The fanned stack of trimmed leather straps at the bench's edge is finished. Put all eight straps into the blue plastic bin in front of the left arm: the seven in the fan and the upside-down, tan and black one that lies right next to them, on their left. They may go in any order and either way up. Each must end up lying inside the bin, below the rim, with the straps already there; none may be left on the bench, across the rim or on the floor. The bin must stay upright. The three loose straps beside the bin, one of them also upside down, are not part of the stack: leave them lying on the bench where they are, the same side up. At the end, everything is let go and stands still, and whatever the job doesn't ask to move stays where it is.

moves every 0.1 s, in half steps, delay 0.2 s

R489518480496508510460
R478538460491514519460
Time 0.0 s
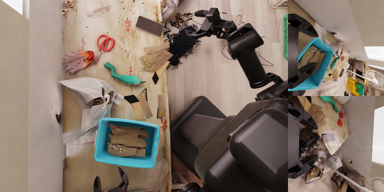C587 R554758356429558540549499587094e637720256 L457727180468559574592500540095e560705125

R486536463490510513460e507498469
R489532468492512513464e516496476
R480536460491514517480
R482538461490508513490
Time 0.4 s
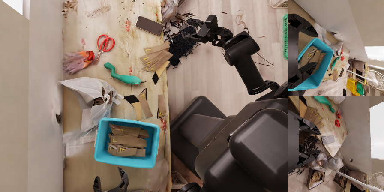C587 R551763351427552544555508583056e635721250 L457727180468559574592500540095e560705125

R487530470494508511500e513496484
R486526473494512513500e522494489
R486538461490508511500
R490522474495504507500
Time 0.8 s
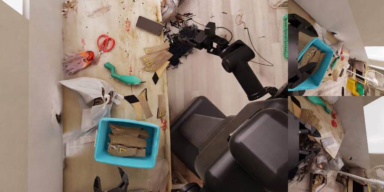C587 R547768345425546548561518577042e636720245 L457727180468559574592500540095e560705125

R491516480497506508500e516496501
R492514485497506508500e521496507
R493520481495502503500
R492514485497502504500
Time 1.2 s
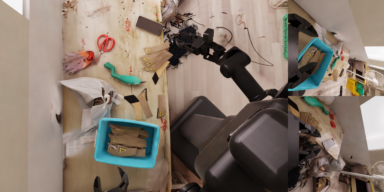C587 R545772341425543550563525573042e638720243 L457727180468559574592500540095e560705125

R492510487497504506500e517496511
R494512487497504506500e524496516
R494514485498502502500
R494512487
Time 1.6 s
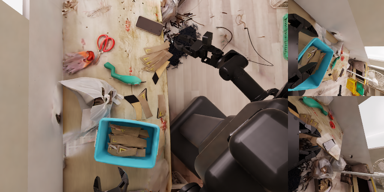C587 R544775338425541551564528571042e641719244 L457727180468559574592500540095e560705125

R497504493e514498512
Re516496515
hold
R499502496
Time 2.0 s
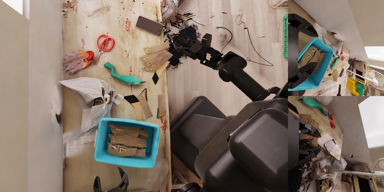C587 R544776337425542552565529570042e643719245 L457727180468559574592500540095e560705125

hold
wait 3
R498504500494510513500
R500508500488520524500
R500514498485524528500e482504487
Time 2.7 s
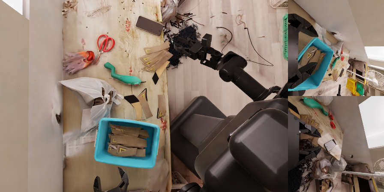C587 R543776337425540552565531569042e643719246 L457727180468559574592500540095e560705125

R501510504485524528500e488502498
R500514500486520526500
R498512498486522526500
R500510500485524528500
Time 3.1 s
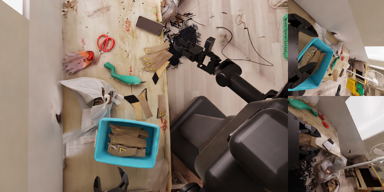C587 R544778337427531561567550555042e639719243 L457727180468559574592500540095e560705125

R498510500487522528500e488504512
R494512497488522526500
R494512497486522526500
R492510497485520528500
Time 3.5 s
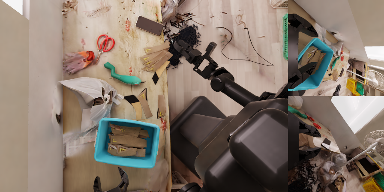C587 R545780337433523571563569537042e635720242 L457727180468559574592500540095e560705125

R494510497487520528500
R494510497488522526500
R492510497486522526500
R490508496485520528500
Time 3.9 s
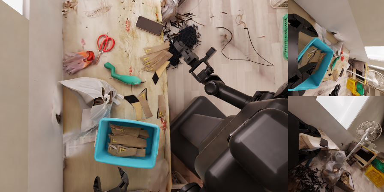C587 R545782337442518579552583520042e630721244 L457727180468559574592500540095e560705125

R490506496487520528500
R492506499487520528500
R490506498488520526500
R492506499488522526500
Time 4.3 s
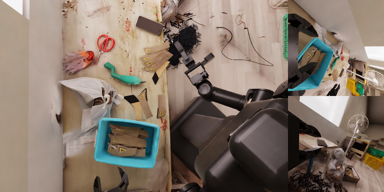C587 R545785337452516586535593503042e624722247 L457727180468559574592500540095e560705125

R490508498490520527500
R490524500493514519500
R492538501494508511500
R486546502497504506500
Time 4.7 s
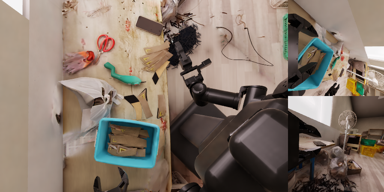C587 R545788337463515592517598490042e618722251 L457727180468559574592500540095e560705125

R479542503
R479524505
R473508504
R469504503
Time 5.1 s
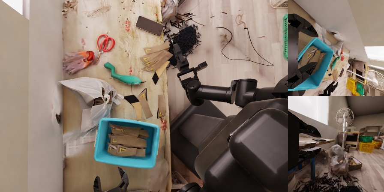C587 R544796337466516593512598487042e609721258 L457727180468559574592500540095e560705125

R465496505
R475496504
R479494503
R481496503
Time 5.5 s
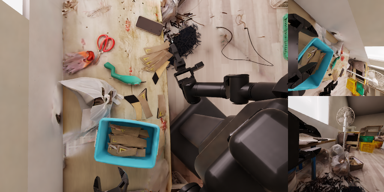C587 R539798337466516593512598487042e601719263 L457727180468559574592500540095e560705125

R479496503
R479494503
R479492503
R484496501
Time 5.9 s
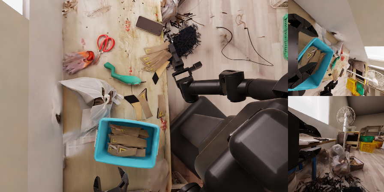C587 R537798337466517593512598487042e597717266 L457727180468559574592500540095e560705125

R488496502502498500460
R491494503502498500460
R494496501502498500466
R496498501500500500485
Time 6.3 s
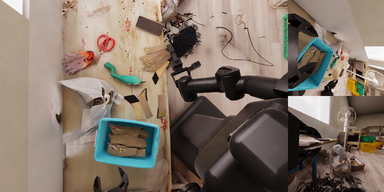C587 R535798337466516592513598487024e594716268 L457727180468559574592500540095e560705125

R496500501500500500495
R498500500500500500495
R498498500502500500495
hold
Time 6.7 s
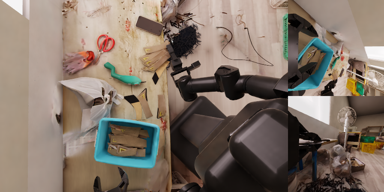C587 R535798338465516592513598488005e593715268 L457727180468559574592500540095e560705125

hold
hold
hold
R504496501
R508492503
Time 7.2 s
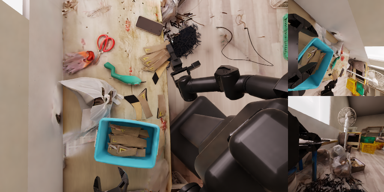C587 R534797338465516592513598488005e594715269 L457727180468559574592500540095e560705125

R517494507
R521498509e544514505
R524500512e543514499
R533504511
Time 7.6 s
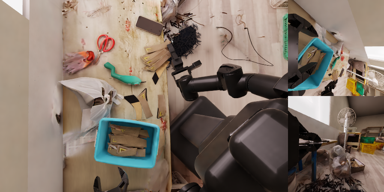C587 R536796339465515592513599489005e598716271 L457727180468559574592500540095e560705125

R527502510
R515500506
R510504504500500500520e512506488
R505508505500500500520e501504482
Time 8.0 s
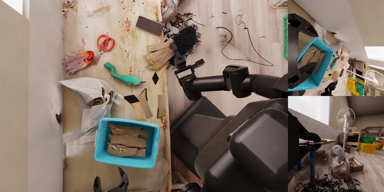C587 R540796340465515592513599488005e603718271 L457727180468559574592500540095e560705125

R498512498500496502516
R486504498504490503507
R488500498504492501500
R488498500504492501500
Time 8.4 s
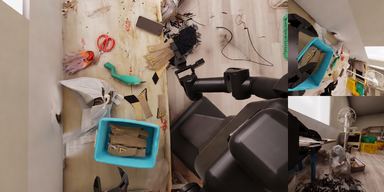C587 R539798340462515591512599489022e603719269 L457727180468559574592500540095e560705125

R486498498506492503500
R486500500506492503500
R488500500504494501500
R492498501504494501500
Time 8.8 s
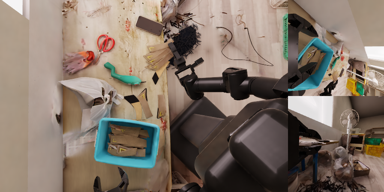C587 R537798339457511589511599493022e601718268 L457727180468559574592500540095e560705125

R488498498504492503500
R492498501502496500477
R497498504500500500477
R500498502500500500484
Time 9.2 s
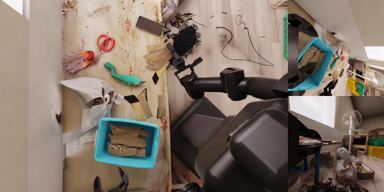C587 R534798339452509588510599495020e598717268 L457727180468559574592500540095e560705125

R502500500500500500495
R504502501500500498495
R504502501500500498495
R504502501
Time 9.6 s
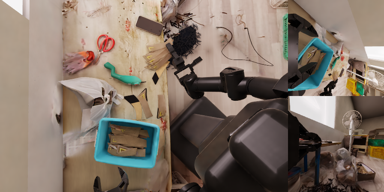C587 R534797339452509587509599495005e598717268 L457727180468559574592500540095e560705125

R504502501
hold
hold
hold
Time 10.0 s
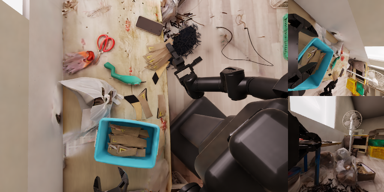C587 R533797339452509587509599495005e599717268 L457727180468559574592500540095e560705125

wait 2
R500490500497500506495
R500478500494500509495
R492462499491496509495
R476448496488490510495
R465432492489482508495
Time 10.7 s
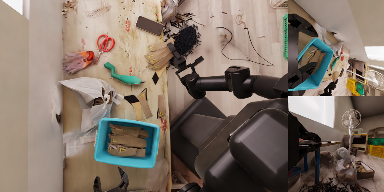C587 R536796340452511587509599492005e607718271 L457727180468559574592500540095e560705125

R461424490487478504495
R454408487491472505495
R446400483495468505495
R440394484499466504495e552466555
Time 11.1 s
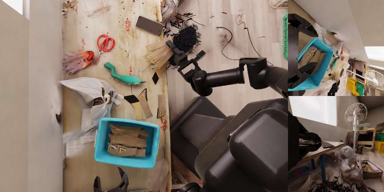C587 R531785339442519579509598483005e624716282 L457727180468559574592500540095e560705125

R436388484499466506495e544462552
R444394485499468506495
R447396488501468504495
R457420487501476504495
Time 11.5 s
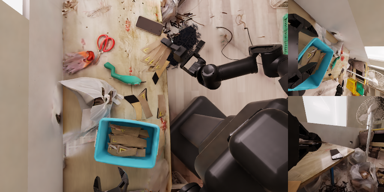C587 R522767336426521564513598483005e635709293 L457727180468559574592500540095e560705125

R467440491501484506495
R479468491501492504495
R488480498
R490488496
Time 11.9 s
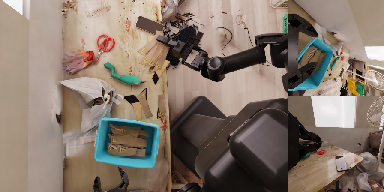C587 R516755334418521553515598485005e638703301 L457727180468559574592500540095e560705125

R490488498
R490488498
R492490499
R494494499
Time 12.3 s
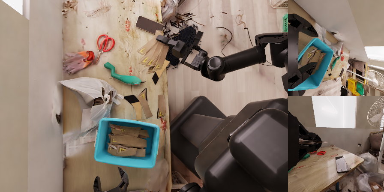C587 R515754334417520552515598485005e638702301 L457727180468559574592500540095e560705125

R496496499
hold
hold
hold
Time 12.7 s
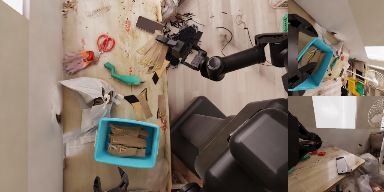C587 R515753334417519552514598486005e638702301 L457727180468559574592500540095e560705125

R486494473500492500495
R470488449500484500495
R462486433498482500495
R476490458500488498495
R475490455500488498495
R470490447500484498495
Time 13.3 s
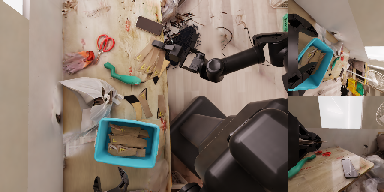C587 R509750325412519544515598487005e636702302 L457727180468559574592500540095e560705125

R462486433500482500495e489510492
R476492458500488500495e496510489
R478494458498490500495
R472492449500486498495
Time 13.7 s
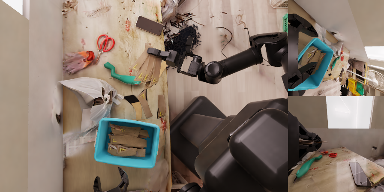C587 R503748314408519535517598490005e634703302 L457727180468559574592500540095e560705125

R462486433500482500495
R476490458498488500495
R476490458498488498495
R470490447500484498495
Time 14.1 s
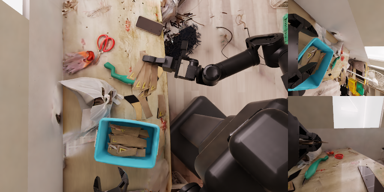C587 R497746305405520526518598491005e631704301 L457727180468559574592500540095e560705125

R462484433500482500495
R478492458500488500495e487510490
R478494458502488498495e490510488
R476498450503486496495
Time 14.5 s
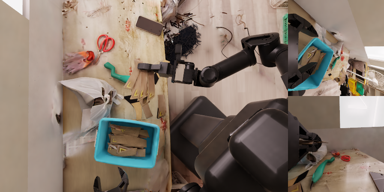C587 R491743294403520516519598493005e627704301 L457727180468559574592500540095e560705125

R468490434500482500495
R480494458500490500495
R483498457502490498495
R479498442505486497495
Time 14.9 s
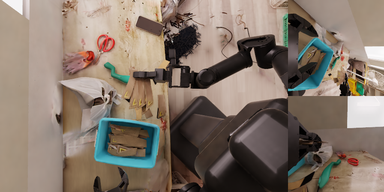C587 R486741284402520506520598496005e624706300 L457727180468559574592500540095e560705125

R475494429504482499495
R485498457502488498495
R487502457502488498495
R483502443505484497495e482510485
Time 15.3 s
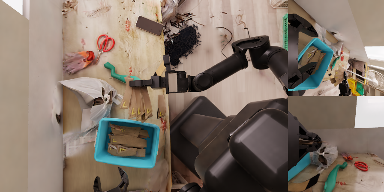C587 R481739272402521497521598500005e619706299 L457727180468559574592500540095e560705125

R479498426505482497495e477512480
R488500460502490498495
R488502458504490499495
R482502445506486499495
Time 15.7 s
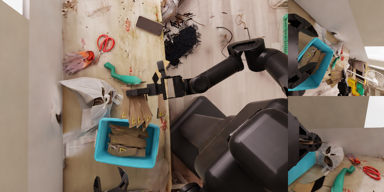C587 R478739261403522487522597505005e615708297 L457727180468559574592500540095e560705125

R477498426504482499495
R487500457502488498495
R487500455504488499495
R483502443507486497495
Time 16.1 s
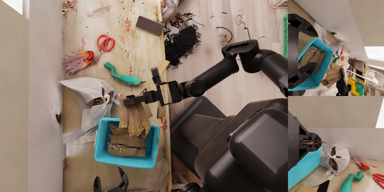C587 R474738250405523479521597510005e609708296 L457727180468559574592500540095e560705125

R479498426504482499495e465506478
R489500456502488498495e480506485
R488504462504490499495
R484504445508488499495
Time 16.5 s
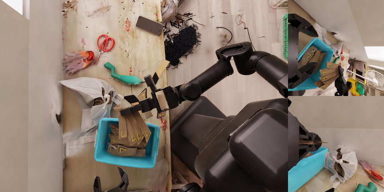C587 R471737238408525469521597516005e603708293 L457727180468559574592500540095e560705125

R482502432508484499495
R488512435512486500495
R489520440520488501495
R501532443526492504495
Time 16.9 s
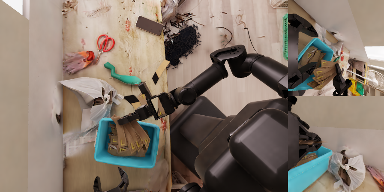C587 R468738227411526462519596523005e597708290 L457727180468559574592500540095e560705125

R507538459527498506495
R510532477516500503495
R509528479514500502495
R506528485519500505495
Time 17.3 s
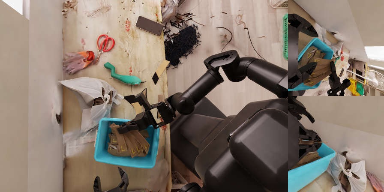C587 R468743217412529463514591539005e592708286 L457727180468559574592500540095e560705125

R512530476518500503495
R508522487510500502495e507512481
R506516489508500501495e507512481
R503516494508502501495
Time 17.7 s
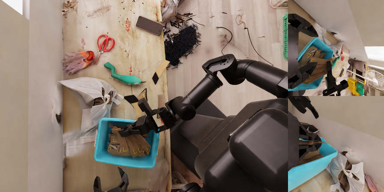C587 R469747214411530466511586550005e591709282 L457727180468559574592500540095e560705125

R504516490508502501495
R506518491508500501495
R506514491508500501495
R505514493508500501495
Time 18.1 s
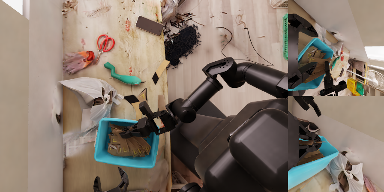C587 R469749212410531469509583555005e591711279 L457727180468559574592500540095e560705125

R506514491508500501495
R505512495
R503506496
hold
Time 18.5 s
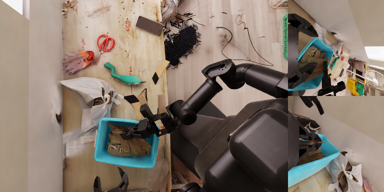C587 R470751210410531470508580559005e591711278 L457727180468559574592500540095e560705125

hold
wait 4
R506504501500496488525
R510508502502490474525
R503500505504488472521
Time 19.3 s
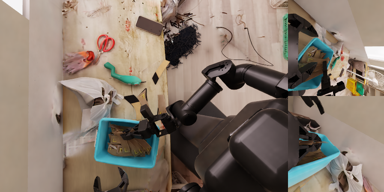C587 R471752210411533470510580559006e590711278 L457727180468559574592500540095e560705125

R501496504506488473509
R502500502507490471500
R498498502508490473500e468476507
R500498502508488475500
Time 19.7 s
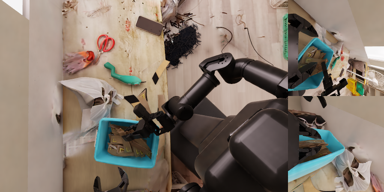C587 R473755210423553465522574563028e586706284 L457727180468559574592500540095e560705125

R501502506506490475500
R504490511505494481500
R510480514504496488500
R522464518
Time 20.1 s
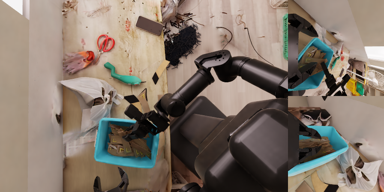C587 R474756210438569463531566569028e580701285 L457727180468559574592500540095e560705125

R529454521
R533436521
R535424522
R525436518
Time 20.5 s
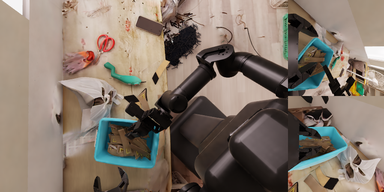C587 R480749214441572463533563570028e581699290 L457727180468559574592500540095e560705125

R518454513
R511476508
R501488504
hold
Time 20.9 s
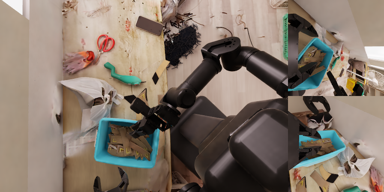C587 R485739217441571463532564570028e585698296 L457727180468559574592500540095e560705125

hold
hold
R512500528506490499521
R526502555512480498521
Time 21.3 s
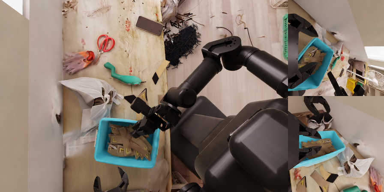C587 R485738217441571462532564570028e585697297 L457727180468559574592500540095e560705125

R520500564512480500517
R523498560512478500507
R526502565514476498500
R523504562514482498500
